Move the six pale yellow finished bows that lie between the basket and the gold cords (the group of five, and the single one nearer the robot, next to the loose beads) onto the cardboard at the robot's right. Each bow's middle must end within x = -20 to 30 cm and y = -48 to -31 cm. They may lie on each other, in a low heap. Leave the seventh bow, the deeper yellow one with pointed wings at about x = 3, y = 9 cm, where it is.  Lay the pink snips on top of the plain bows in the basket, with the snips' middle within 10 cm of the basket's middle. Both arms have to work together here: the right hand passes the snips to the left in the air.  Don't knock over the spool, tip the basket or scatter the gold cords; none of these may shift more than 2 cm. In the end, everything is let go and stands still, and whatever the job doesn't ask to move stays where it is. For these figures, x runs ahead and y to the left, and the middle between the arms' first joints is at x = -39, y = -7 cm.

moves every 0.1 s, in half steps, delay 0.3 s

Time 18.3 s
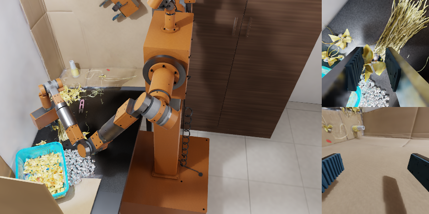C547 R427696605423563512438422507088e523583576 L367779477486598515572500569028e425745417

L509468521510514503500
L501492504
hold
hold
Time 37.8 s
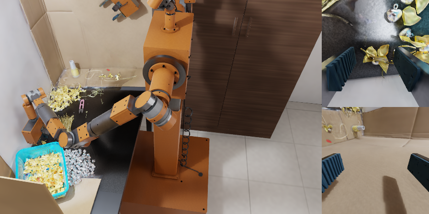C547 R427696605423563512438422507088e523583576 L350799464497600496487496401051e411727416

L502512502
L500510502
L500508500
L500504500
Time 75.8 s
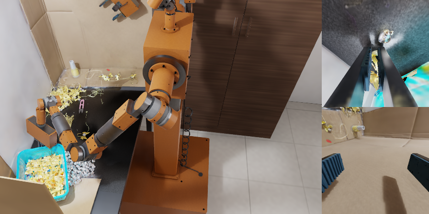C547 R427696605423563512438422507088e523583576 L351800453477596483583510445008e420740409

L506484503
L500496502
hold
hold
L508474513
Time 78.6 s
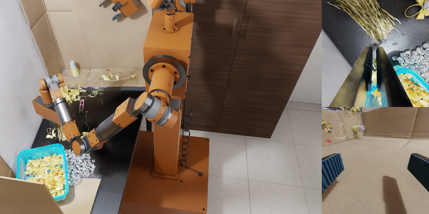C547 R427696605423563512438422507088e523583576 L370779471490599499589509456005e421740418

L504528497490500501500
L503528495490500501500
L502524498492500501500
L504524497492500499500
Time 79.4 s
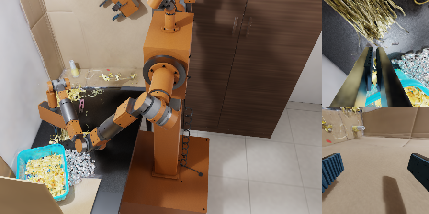C547 R427696605423563512438422507088e523583576 L371790469489598484590503456004e422742421

L502520498494500501500
L502520498494500501500
L502514498
L502506500498500500540
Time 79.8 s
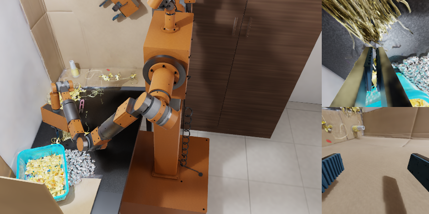C547 R427696605423563512438422507088e523583576 L371796469488597479590501456004e423743423

L500500500498500500540e508506511
L500500500500500500540e507506509
L502502502500500498529
L500500500500500500517
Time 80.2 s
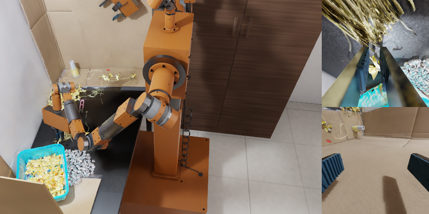C547 R427696605423563512438422507088e523583576 L371797469487596476590501456026e424743423

hold
hold
hold
hold
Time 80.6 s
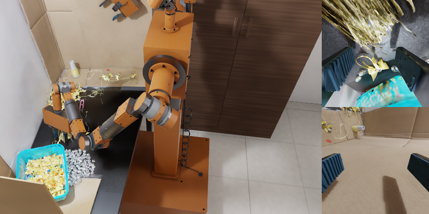C547 R427696605423563512438422507088e523583576 L372797469488596476590500456055e425744424

L499492496506498497500
L497486492509496495500
L494476489515496494500
L493470481519494491500
L494474483515494494500
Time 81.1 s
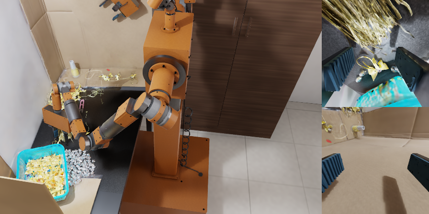C547 R427696605423563512438422507088e523583576 L372796468491598481591500458055e424744422

L494480487512496496500
L497490494506498497500
hold
hold
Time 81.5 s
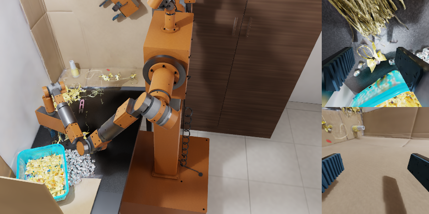C547 R427696605423563512438422507088e523583576 L371791466496600491592500461055e424744419

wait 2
L497500496500494500500e500500502
L491502491498476500500e499498508
L488504484494456501500e498496518
L487506478492442499500e497494525
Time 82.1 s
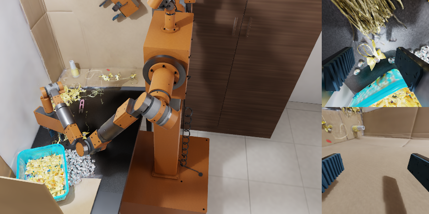C547 R427696605423563512438422507088e523583576 L370791465496600492593500462055e423743418

L489508475492436499500e498492529
L491506475490436499500e498492529
L497506480490440499500e498492529
L500506486492452499500e499494522
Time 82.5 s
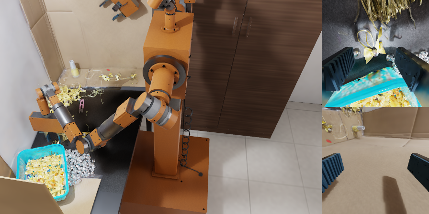C547 R427696605423563512438422507088e523583576 L367792459501599485600500503055e423742422

L503504492494472499500e500496514
L502500498498490500500e501498506
hold
hold
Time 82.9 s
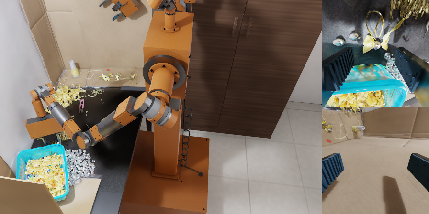C547 R427696605423563512438422507088e523583576 L367793456507598480593501537055e423741426

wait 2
L502512498
L502524498502502500500
L504528497
L503528495
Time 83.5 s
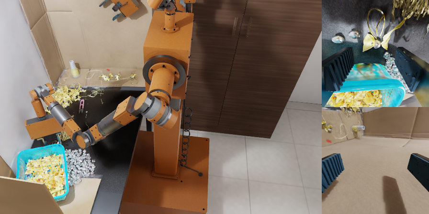C547 R427696605423563512438422507088e523583576 L367794456507598480593501538055e423742426

L503528495
L503526494
L503526494
L502516498502500502494
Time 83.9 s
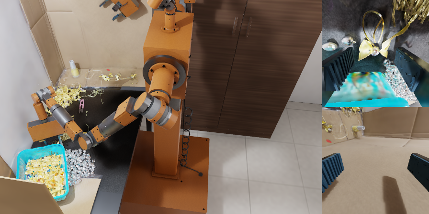C547 R427696605423563512438422507088e523583576 L368799456507598482593500537055e425744426

L502504500502500500494
L500500500500500500487
L500500500500500500487
L500500500500500500487
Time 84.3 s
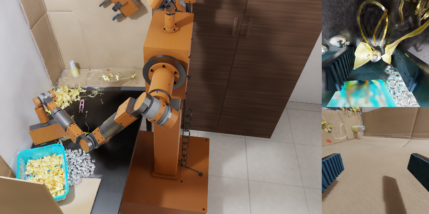C547 R427696605423563512438422507088e523583576 L368803455506598482593501537050e426745425

L500500500500500500487
L500500500500500500494
L500500500500500500494
L499478504500500500494
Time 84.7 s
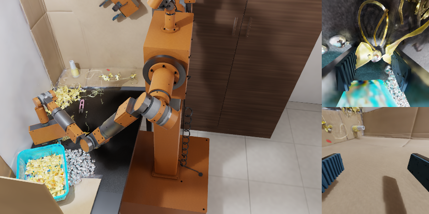C547 R427696605423563512438422507088e523583576 L368803455506598482593501537040e426745425

L497456510500500500504
L504434526
L512422541
L513424549514508502500
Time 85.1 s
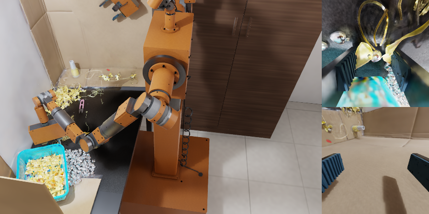C547 R427696605423563512438422507088e523583576 L368799455507598481593501537040e425744426

L515430548527512504500
L516436544529512504500
L516436544529514504500
L516438544529514504500
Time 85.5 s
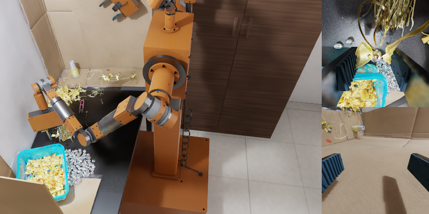C547 R427696605423563512438422507088e523583576 L371782465505599491594498533040e424741430

L516442540527512502500
L509468523514506502500
L501492506
hold
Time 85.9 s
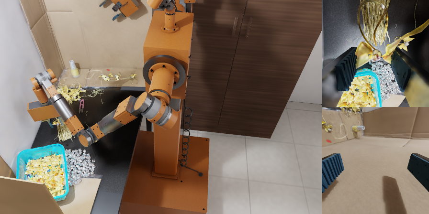C547 R427696605423563512438422507088e523583576 L375770473503599511597494523040e424742430

hold
L501502508e500500502
L504512530504504501500e505504507
L508526561508510503500e512510513
L517540591513514504500e517512518
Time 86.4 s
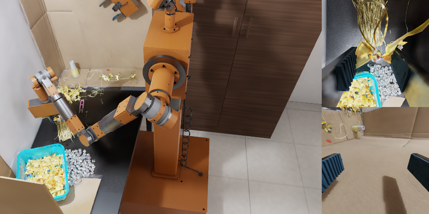C547 R427696605423563512438422507088e523583576 L375769475502599513597495522040e425742431

L528548615515516504500e521516521
L543554635519518503500e526518527
L557558652523520505500e530520530
L573558662525520503500e535522532
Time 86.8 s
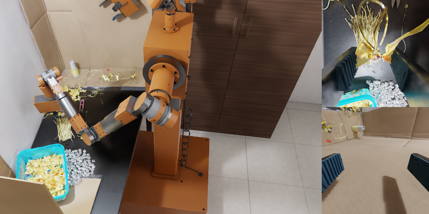C547 R427696605423563512438422507088e523583576 L377776493500598522599497513040e428745434

L592554667526522500500e535520536
L606546667530520500500e539520535
L617540664532518500500e541520533
L626532652530518498500e539518535
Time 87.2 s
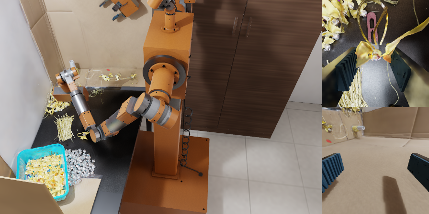C547 R427696605423563512438422507088e523583576 L391788528502591540600499497040e435749441

L628522638528516496500e539514535
L626510624528514496500e537512531
L617504605525512494500e534510526
L605502585522510495500e531508522
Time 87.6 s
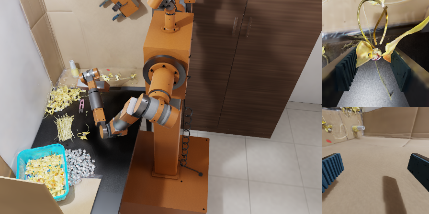C547 R427696605423563512438422507088e523583576 L420794565510578562598501483040e443753448

L586498565518508496500e525508517
L565496546514506496500e518506512
L536498525508502499500e511504507
L513500508e504502501
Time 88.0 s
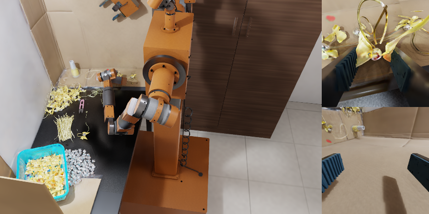C547 R427696605423563512438422507088e523583576 L441794582517567572597501476040e449754453

hold
hold
hold
hold
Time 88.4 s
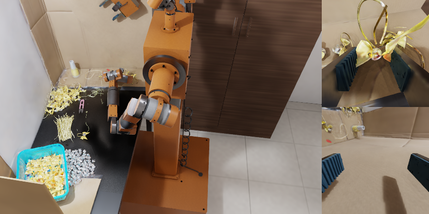C547 R427696605423563512438422507088e523583576 L444794584518565574597501475040e450755454

L500510500
L500520500
L500522500e538516511
L500520500e549518516
L505510503502500498530
L502504500500500498530
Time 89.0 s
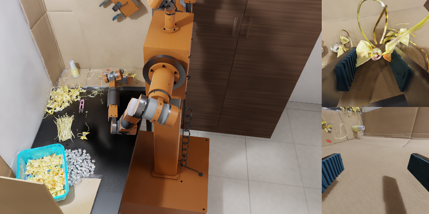C547 R427696605423563512438422507088e523583576 L443797584518565574597502475039e452755454

L500500500500500500521
L500500500500500500509
hold
hold
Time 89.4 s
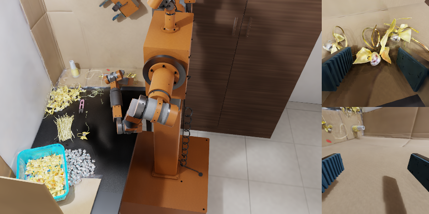C547 R427696605423563512438422507088e523583576 L444798585519565574597501475069e457757456

hold
L494476485
L486452470496500501500
L470428458483502508494e489486512
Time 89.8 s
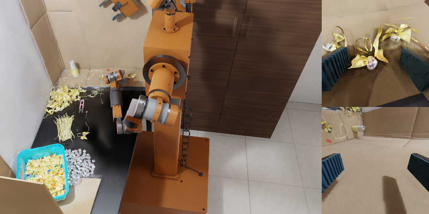C547 R427696605423563512438422507088e523583576 L444798585519565574597501475069e456757456

L461410451472506514494e475464536
L459400453471506512490
L455400454470506514492
L456406456470506514490
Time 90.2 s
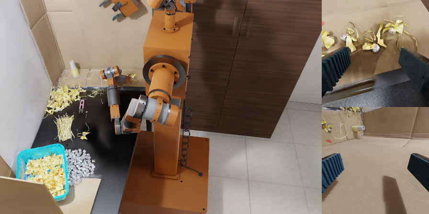C547 R427696605423563512438422507088e523583576 L439786575517575564596501473064e452753457

L458408459474506514492
L475446477485502508500e477456525
L492482497e500488512
hold
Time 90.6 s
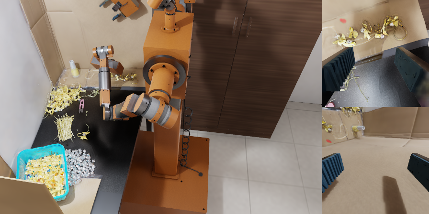C547 R427696605423563512438422507088e523583576 L430767565511589545595504468052e442741465

hold
hold
hold
hold
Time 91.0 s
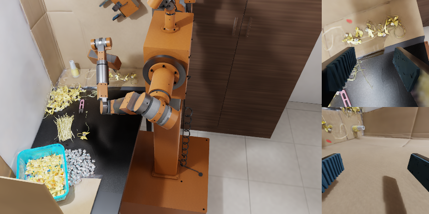C547 R427696605423563512438422507088e523583576 L430763565511589544595504468050e439738464

L491508491501500496500e496508488
L469522464508500487500e488526455
L437538426515496480500e478550412
L406544388521490477500e475562376
L382536359529486478500e479564349
L366518337534482485500e487556334
L367498327532478496500e495542335
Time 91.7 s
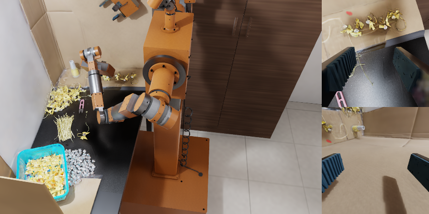C547 R427696605423563512438422507088e523583576 L418769551521582554595495470050e437744450

L378484333529478504500e504528350
L406478361521482509500e508516382
L446484413511488509500e506506428
L479494465505496503500e504502471
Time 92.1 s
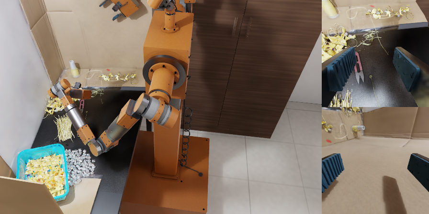C547 R427696605423563512438422507088e523583576 L391769517516564575598496482050e434754421

L497500492
hold
hold
hold
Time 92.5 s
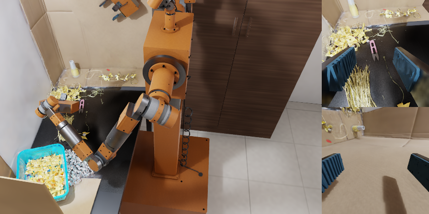C547 R427696605423563512438422507088e522583576 L384767506510561579599501487050e435755408

R495502497e494500501
R480512485497496494500e474500500
R459524467496492488500e449502499
R443538453494490485500e423504500
R429552439493488479500e401510499
R421570428492486475500e383520500
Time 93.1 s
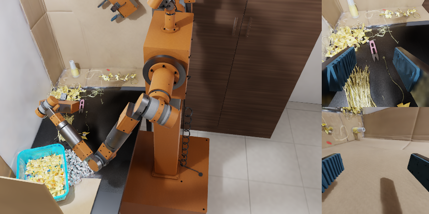C547 R423698601425566509435425506088e516584576 L384767506510561579599501487050e435755408

R416582417490484473500e369532500
R419600412492484469500e359546499
R423614408491484467500e352562498
R428626405491486465500e350578498
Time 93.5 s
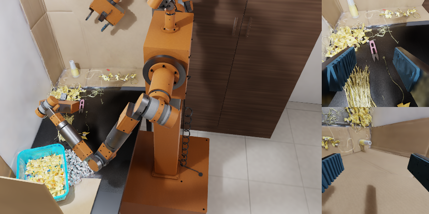C547 R406711586437578497422437503088e494589576 L384767506510561579599501487050e435755408

R437636408493486465500e356596494
R449642410495488466500e364610493
R462646414498490468500e376620493
R473646421498492468500e390628493
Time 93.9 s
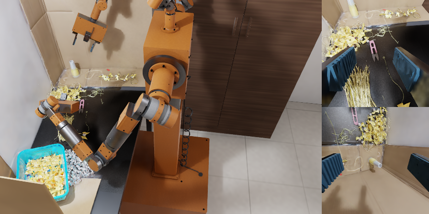C547 R390736567460591487409459497088e465604576 L384767506510561579599501487050e435755408

R484642429498494470500e406632491
R494634438500496474500e424630490
R503626447501498478500e440624488
R508612455502500482500e456614488
